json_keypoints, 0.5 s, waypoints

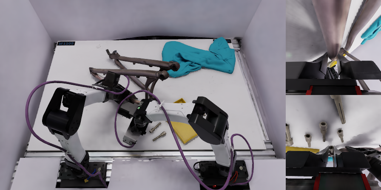R 236 42 36, 21 8 -97, 39 91 16, 17. L 339 90 30, 36 -44 -82, 65 -51 56, 30. Camera -176 24 953, 51 1 -86, 0 -100 -2
{"right": {"points": [210.0, 32.3, 152.5, 228.5, 24.8, 32.7, 242.9, 58.7, 38.6]}, "left": {"points": [296.1, 142.8, 129.0, 355.3, 77.0, 44.1, 322.3, 102.9, 16.0]}}

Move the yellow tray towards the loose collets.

{"right": {"points": [219.1, 28.9, 149.7, 242.5, 31.1, 31.6, 250.0, 49.3, 35.1]}, "left": {"points": [295.7, 143.7, 128.6, 343.8, 86.2, 34.4, 330.5, 96.4, 23.5]}}
